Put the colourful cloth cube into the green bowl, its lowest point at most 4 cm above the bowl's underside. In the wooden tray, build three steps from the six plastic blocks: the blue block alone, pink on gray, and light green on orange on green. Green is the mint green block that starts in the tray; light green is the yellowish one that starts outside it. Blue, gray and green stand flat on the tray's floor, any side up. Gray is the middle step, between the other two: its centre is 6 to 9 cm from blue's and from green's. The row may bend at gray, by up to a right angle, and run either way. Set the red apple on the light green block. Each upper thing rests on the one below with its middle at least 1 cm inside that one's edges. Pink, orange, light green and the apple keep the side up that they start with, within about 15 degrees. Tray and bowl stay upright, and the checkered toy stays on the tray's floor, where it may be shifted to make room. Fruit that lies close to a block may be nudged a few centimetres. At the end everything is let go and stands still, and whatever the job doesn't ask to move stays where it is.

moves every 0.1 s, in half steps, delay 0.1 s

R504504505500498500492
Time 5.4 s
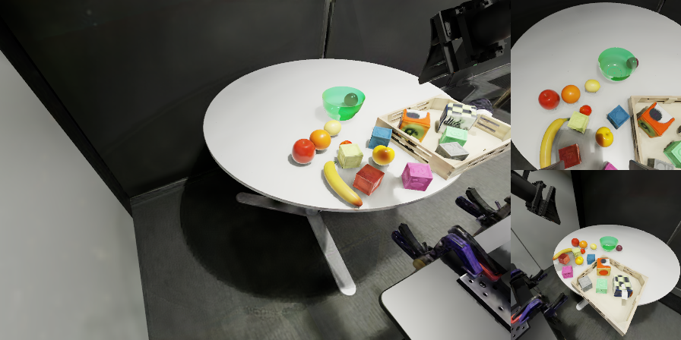C545 R582568371469567568591499542073

R507510510500498500492
R518530525499492498495
R530550539496486497506
R549592561489470492509
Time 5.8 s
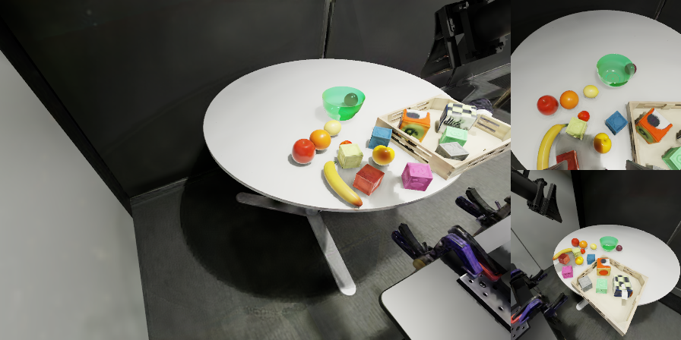C545 R584565374468563571591499542066

R557636573481456487509
R564664578477440484506
R560664580480428485500
R556646586490422489500
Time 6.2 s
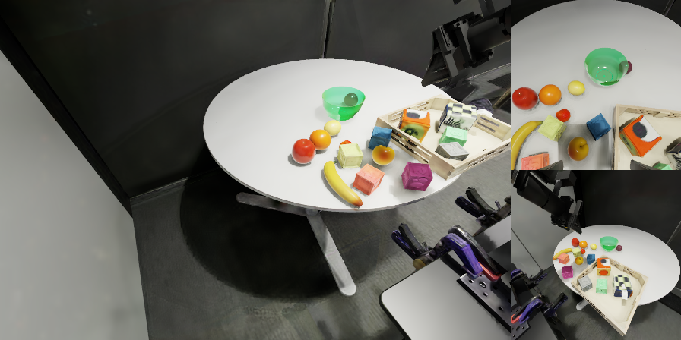C545 R597582389462569561584498554075

R555620598500420491500
R553606597504424494500
R553604599506430495500
R544596583510444498500
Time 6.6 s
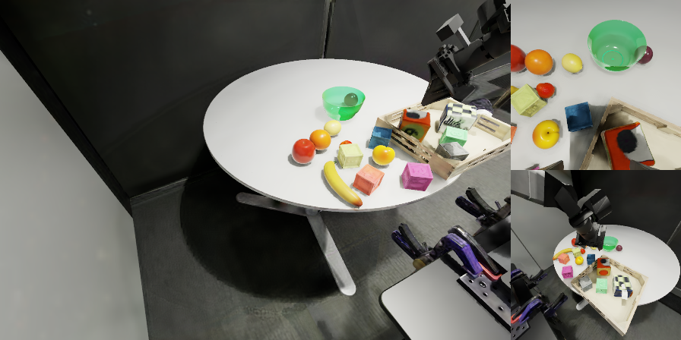C545 R609602404449576541562500579074

R536588567510456498500
R519570535504472500500
R506556517501482502500
R500546500497490504500
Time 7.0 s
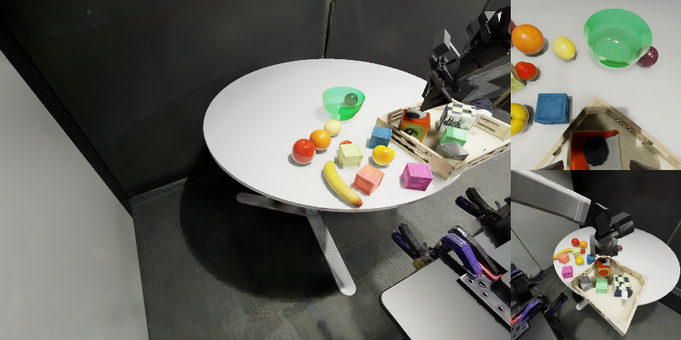C545 R615612415443575534546495589074

R497542495495494504500
R499538494495496503500
R500538491493498503500
R501540488490498502500
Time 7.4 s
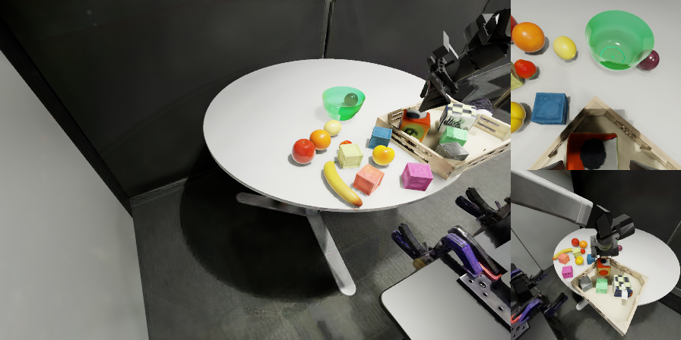C545 R615613416442574534543493590074

R501540488490498502500
R501540488490498502500
R502534490493500503500
R501518493
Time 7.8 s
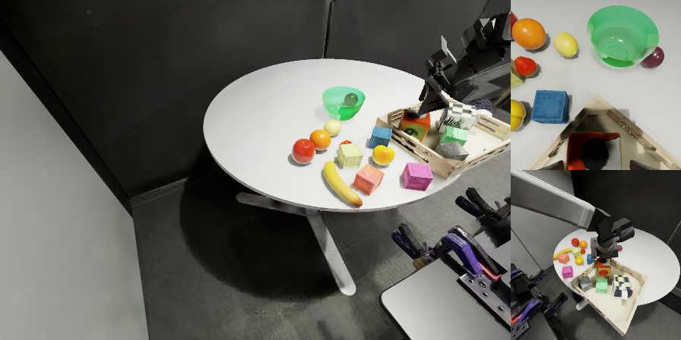C545 R615616416441575532542495590074

R499508494
R497506495
R497506495
R497506495
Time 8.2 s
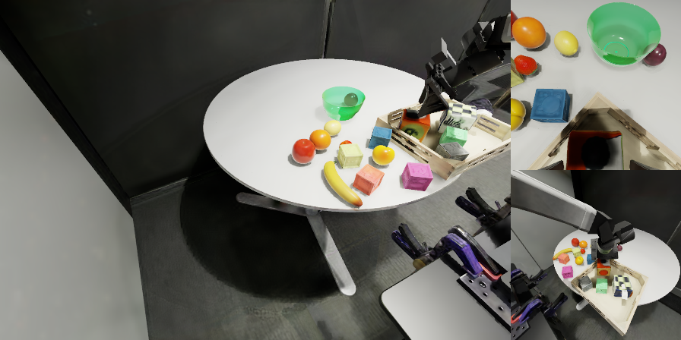C545 R615617416441574531543496590074

R499506494
R499506494
R498504496
R499500498
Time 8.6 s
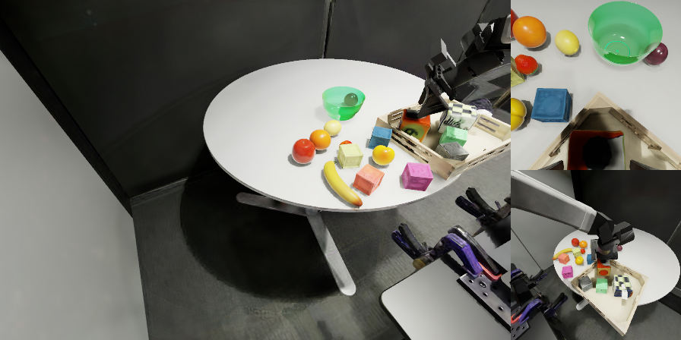C545 R615618415441574531543496590074

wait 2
R500506500
R499514503
R501522502497500499500
R500530500
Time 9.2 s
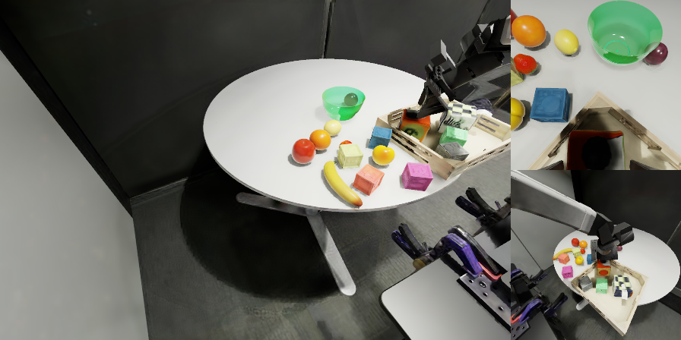C545 R615619415441574531543496590074

R499534498494500501500
R499532498494500501500
R499524498
R500518500
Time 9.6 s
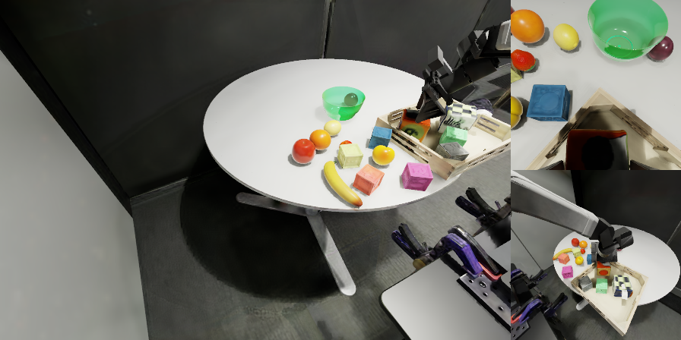C545 R615623415440575530543498590074

R499510503
R500508500
R500508500
R500508500
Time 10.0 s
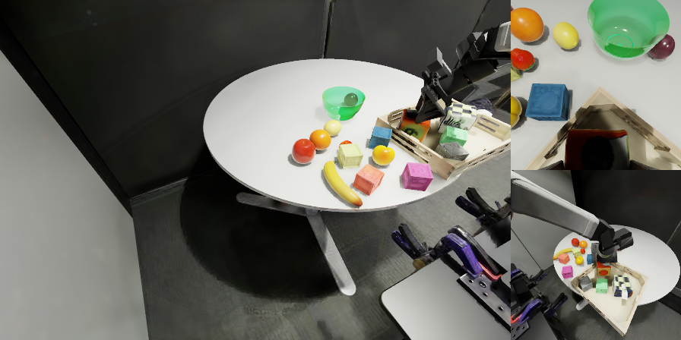C545 R615623415440575530543498590074

R500508500
R500508500
R500504500
hold
hold
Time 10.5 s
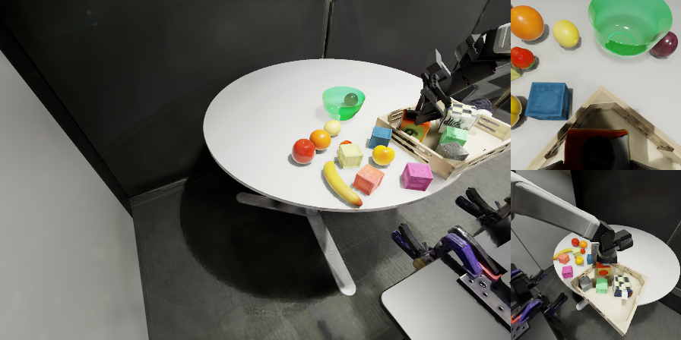C545 R615625415440575529543499590074

hold
R499498503500500500460
R499498503500500500460
R500468509506500499460
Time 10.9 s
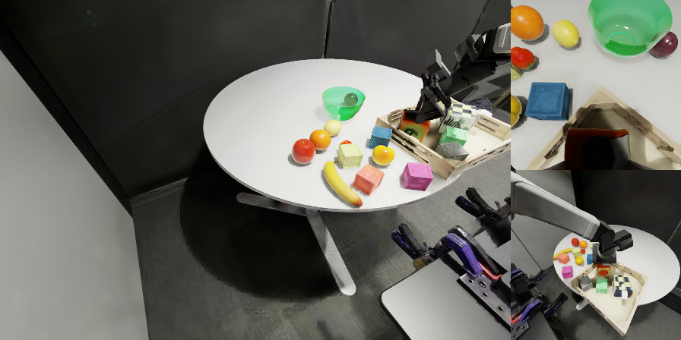C545 R615625415440575529543499590065

R501438515514500498460
R504414527521500497460
R505390539524500495490
R505354539527500496490
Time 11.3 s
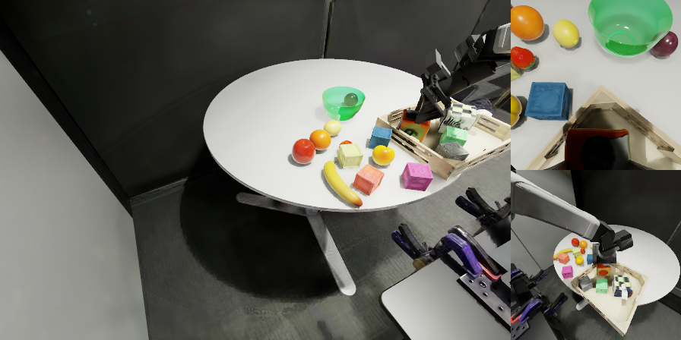C545 R615624415440575529543499590065

R505324539529500495490
R486310527527496496490
R467306520525494497490
R440334533522504500490
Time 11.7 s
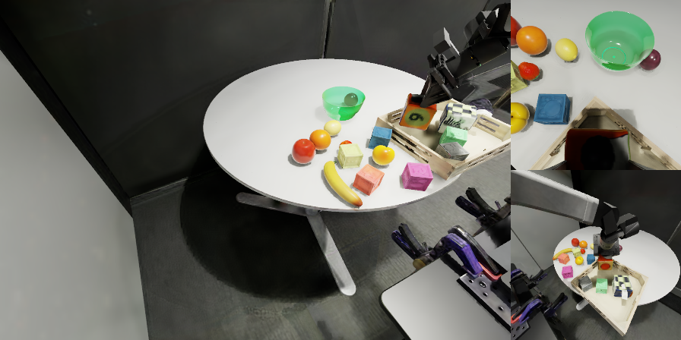C545 R615609417441575530543497590065

R407362546520514506490
R368402558514540515490
R348428561508564525490
R348474557496584529490
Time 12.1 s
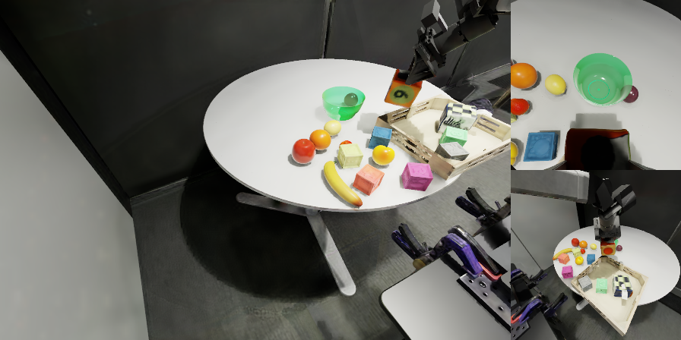C545 R600595429441567544549486586065

R356520551482598533490
R374486571492600535490
R389448593505600533490
R427464588507582523490
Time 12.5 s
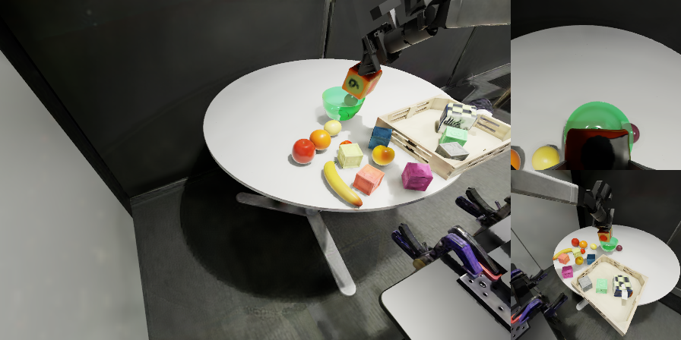C545 R573594441453558566578493562065

R456474576510566515490
R510516544500548509490
R549554523492536502490
R550550512491526500490
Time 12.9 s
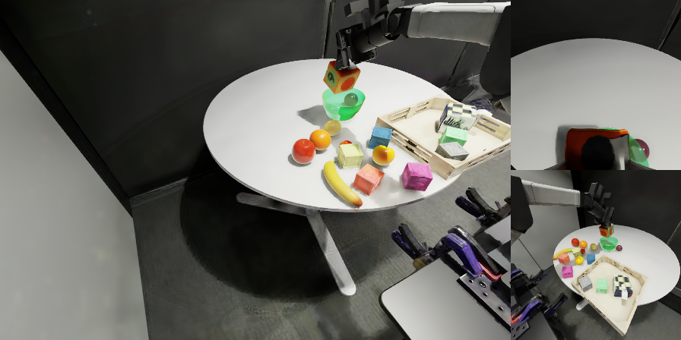C545 R563595451469555578592498539065

R538534506496518500490
R523518502498512501490
R510510498498506501490
R505502497
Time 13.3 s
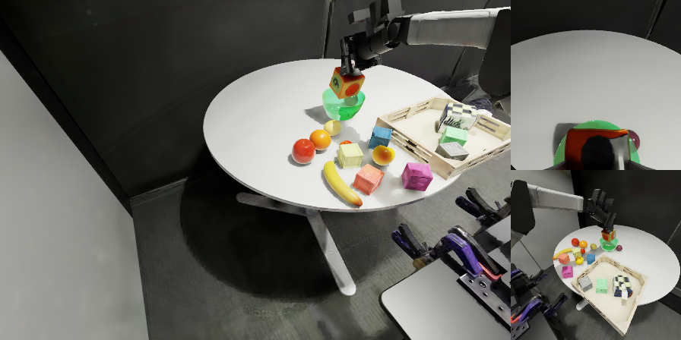C545 R568600452475557578595498532065

R504498500
R504496500
R504496500
R504498500
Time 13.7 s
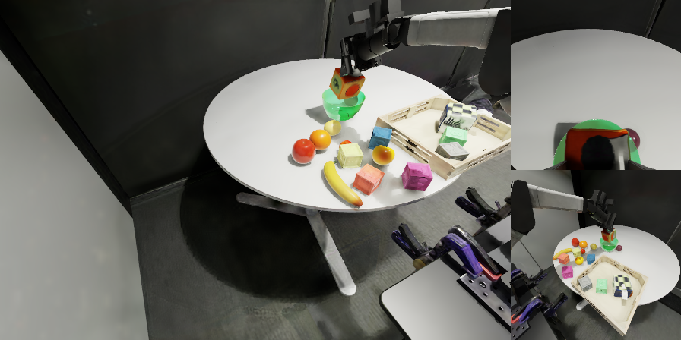C545 R568601452475557578595498531065

R504498498
R504498498
R502494499
R501490502
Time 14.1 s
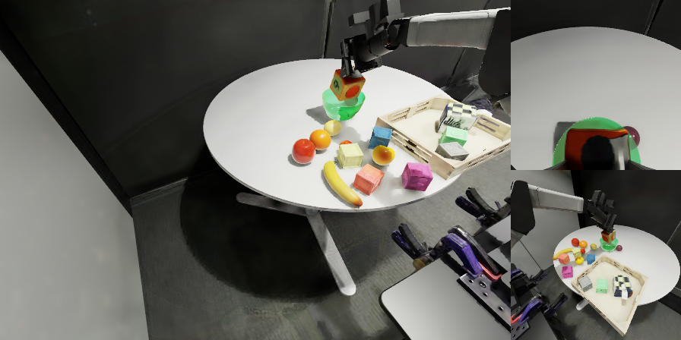C545 R568602452476558578595498530065

R501488502
R501488502
R501452502512500503490
R499416503523500507490
R501490497512500503490
R501560497501500502490
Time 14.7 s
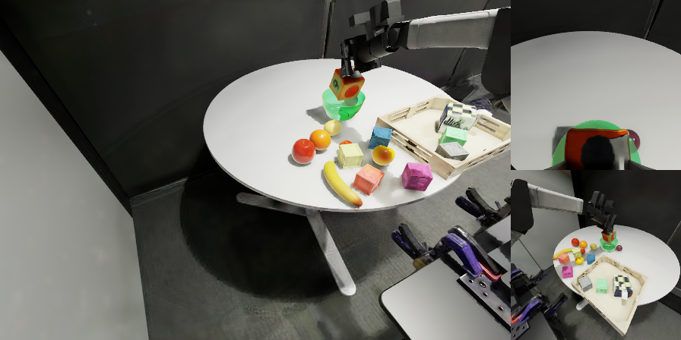C545 R568601452476554581595498530065

R502592495
R504606489492500497490
R503594492492500497490
R502586490489500496490
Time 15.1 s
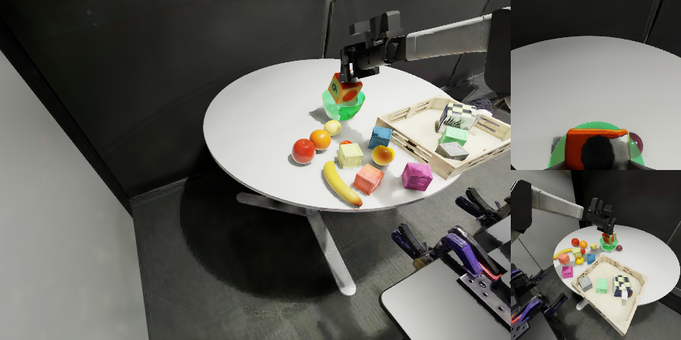C545 R568607453475550583595499530065

R503568492490500498490
R502550495493500499490
R500540496
R500538496
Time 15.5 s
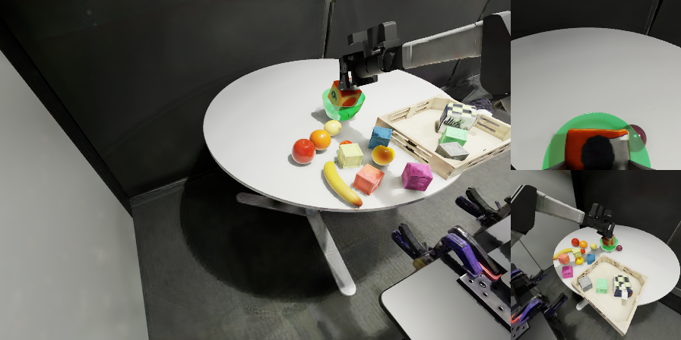C545 R568613452475552582596499530065

R502540495495500498514
R502540495495500498510
R501540493492500497510
R501536493492500497500
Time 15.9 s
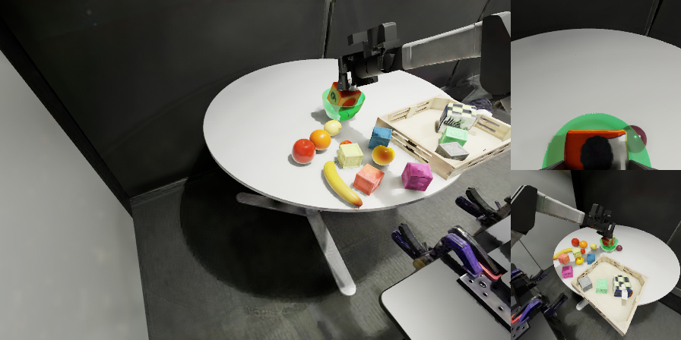C545 R568614452475552582596499529074

R500526496
R501510497
hold
R498494501
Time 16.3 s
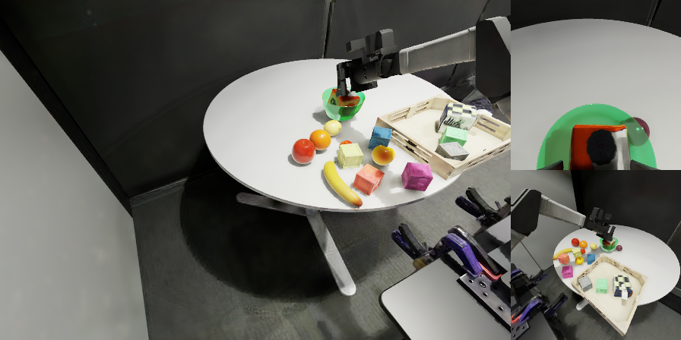C545 R569618452476554580596499529075

R498494501
R499492503
R499492503
R499492503
R499492503
R499492503
R499492503
R499492503
R499492503
R499492503
R499492503
R499492503
R500430504510500502500
R502368504518500505500
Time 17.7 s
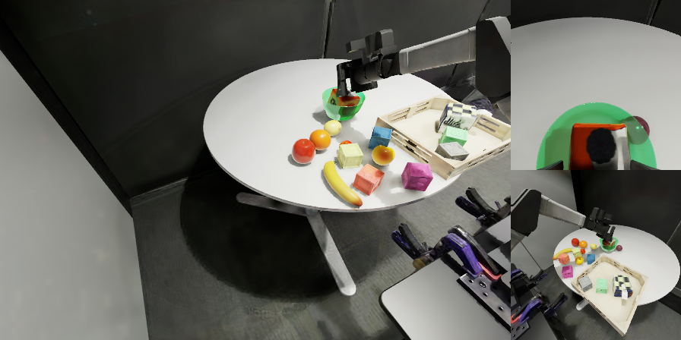C545 R569619451476555580596499529075

R520346482515502504500
R539324461512502503500
R575360420495506498500
R602420389477508493500
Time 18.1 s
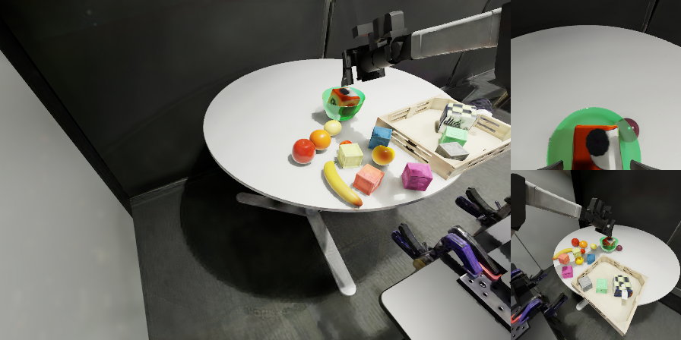C545 R572604447477555580596499528075

R618490366457512489500
R619534359447512485500
R614540357443510487493
R611526361446510488493
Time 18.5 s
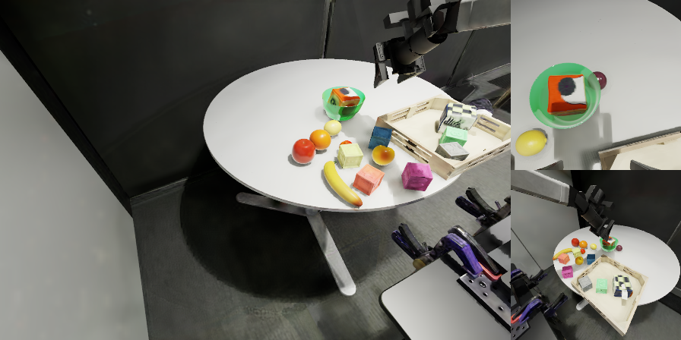C545 R592603425489577563598499519072

R611506365454508491500
R613496369459508493500
R607500372466504494500
R604510373471502494500
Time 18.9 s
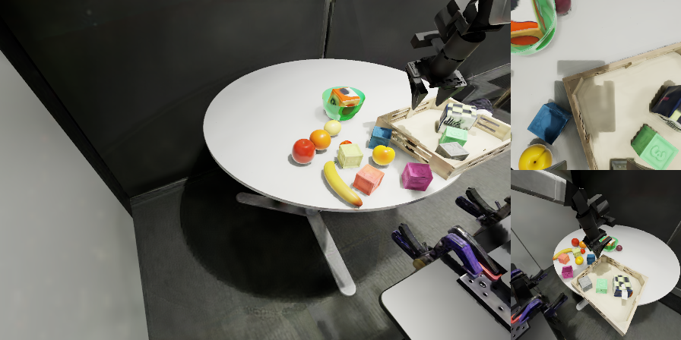C545 R612608401499594535599497511067

R582524393480498496500
R564532410490494498500
R537558434487492502500
R516580446482492504500
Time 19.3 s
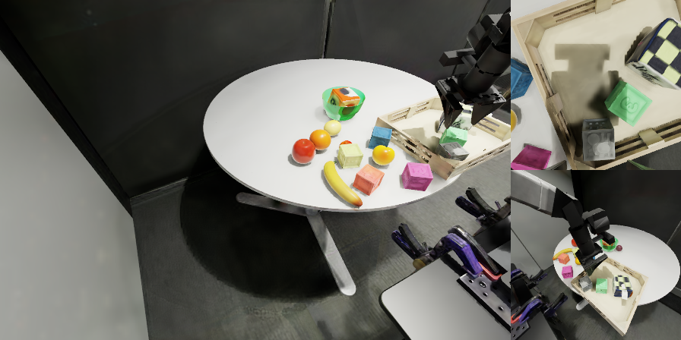C545 R627614385502597522600496507067

R503562465485492505500
R498550472486492504500
R496532478491494504500
R497520484495496504500
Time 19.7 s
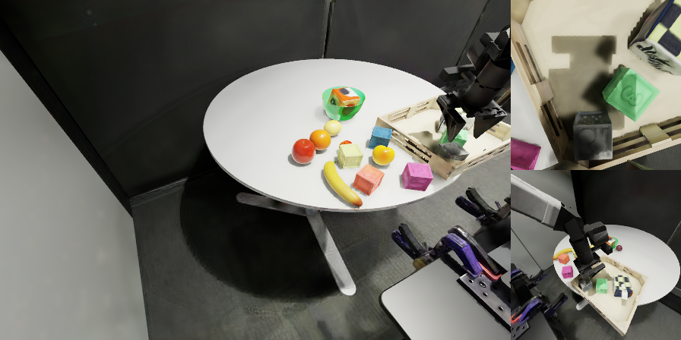C545 R629621381502599517600497509067

R497518484497496504500
R497518484495496504500
R496516482495496504500
R495514485495496504500
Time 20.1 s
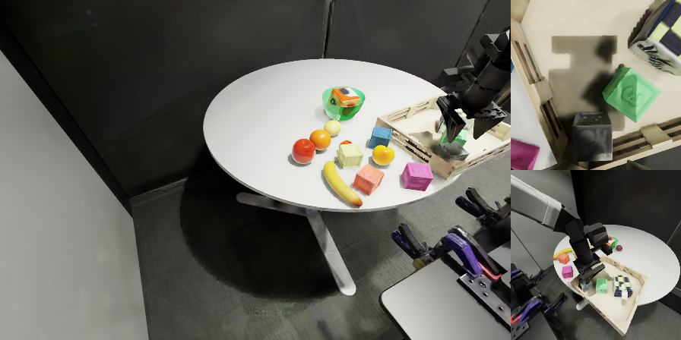C545 R629622381501599517599497510067

R496512486
R497506495
R499504498
hold
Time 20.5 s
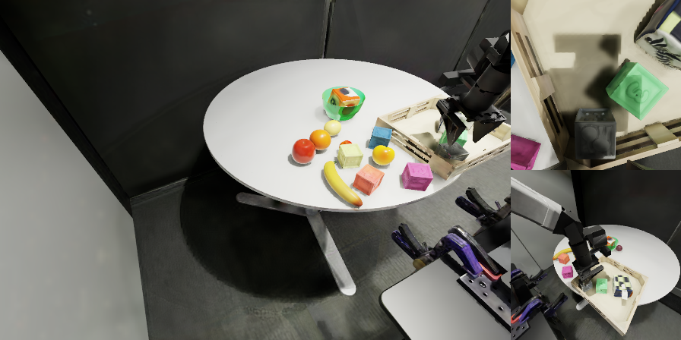C545 R629623379500599516599499511067

hold
R500500518504500498500
R501498535508500498500
R498530528503498501500
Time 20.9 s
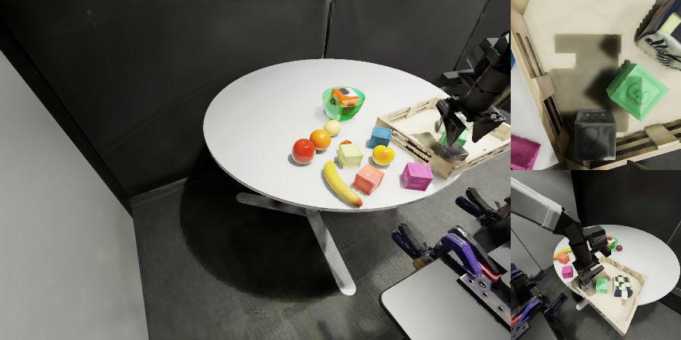C545 R629623379499599516599499512067

R494558516498498501500
R494558510
R495550498
R496532495
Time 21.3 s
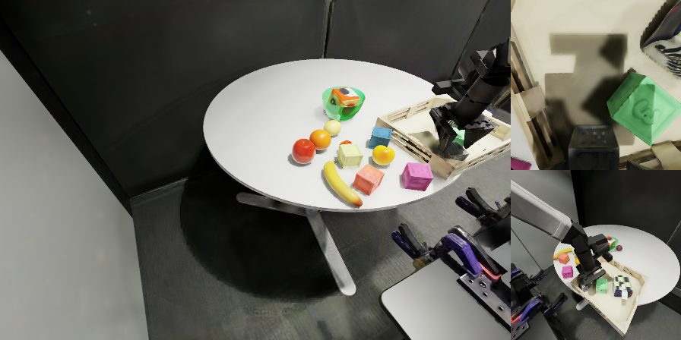C545 R629632382499599516599499512067

R496518500
R496508500
R496504500
R496502500
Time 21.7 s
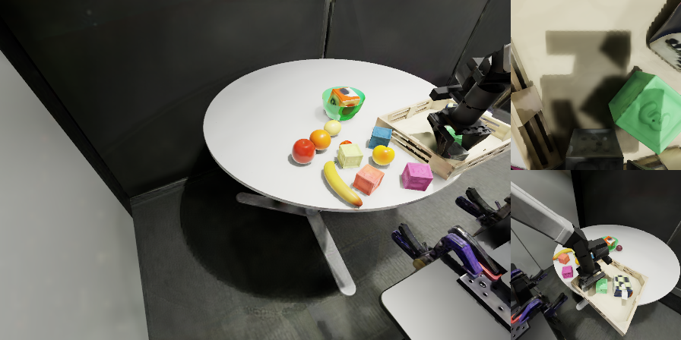C545 R629635382499599516599499512067

R496502500
R496502500
hold
R498502501498500501460
R498502501498502501460
R498500501500500500460
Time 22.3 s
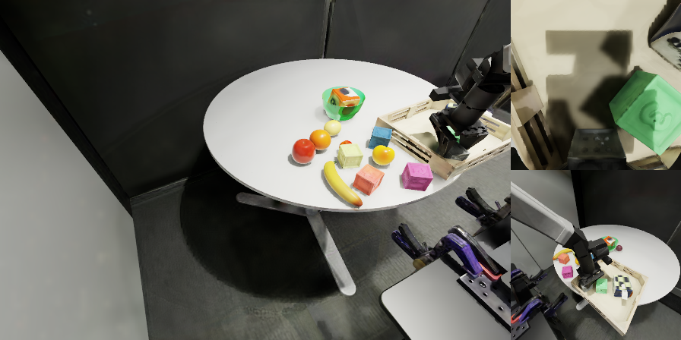C545 R629635381498599515599500512049

R501500502500500500460
R496454529513496498460
R492408557527492496460
R491372560529478495490
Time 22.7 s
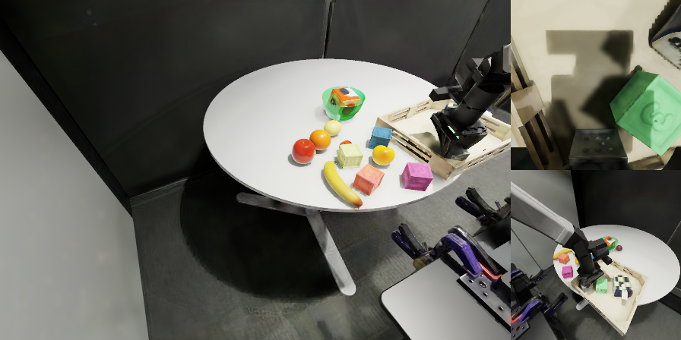C545 R628635381498599515599500512045

R491338566532466494490
R485334580526442494490
R478350588518424496490
R466388609514414496490
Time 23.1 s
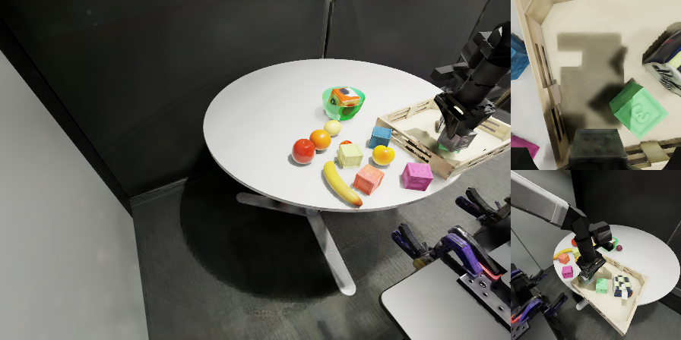C545 R628618386497599517596498529045

R458426626512412497490
R459500610505428497490
R465546590502444499490
R489586543494470501490
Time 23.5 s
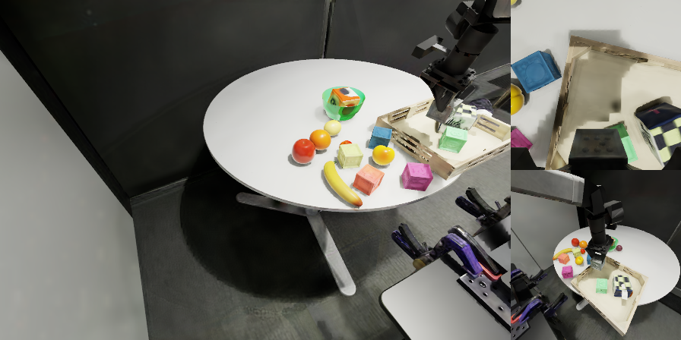C545 R622610403491598516578497563045

R511606510491488500490
R513580500
R507556492
R506526495
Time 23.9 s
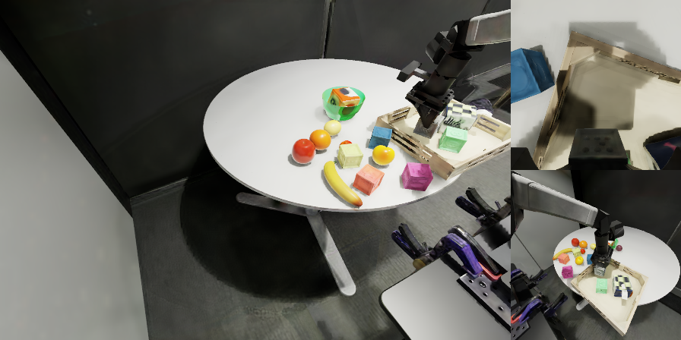C545 R622627406490599511572500570045

R506512499
R506502499
R506500499
R506498499
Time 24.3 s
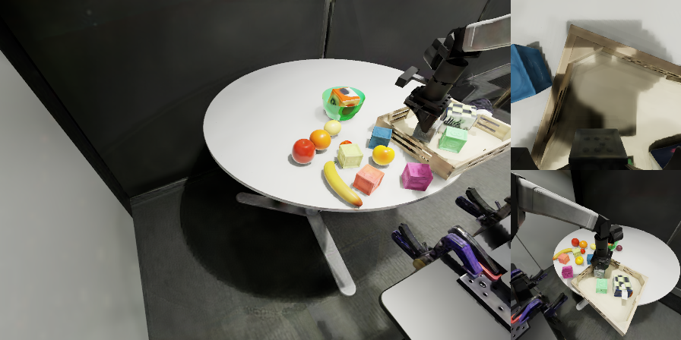C545 R622629406490599511571500570045

R506498499
R506498499
R506498499
R506498499
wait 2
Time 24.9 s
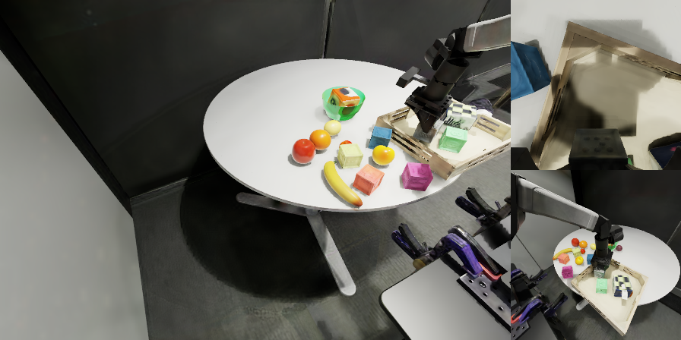C545 R623630406490599511572500570045

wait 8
R499506503
R497516504
R498526501
R498536496
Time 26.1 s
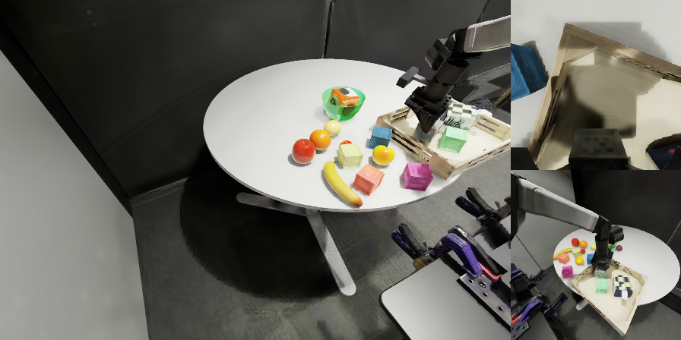C545 R623630407490599512572499570045

R499534494
R498532492494500501490
R498526492494500501490
R498524492494500501490
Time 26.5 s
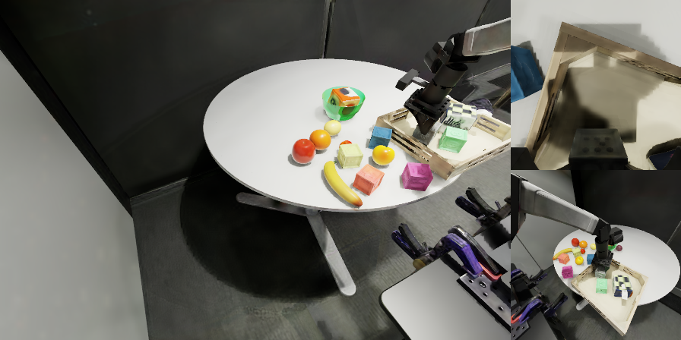C545 R623633407490599513572498570045

R499520494
R499520494
R499520494
R499520494
R500516496
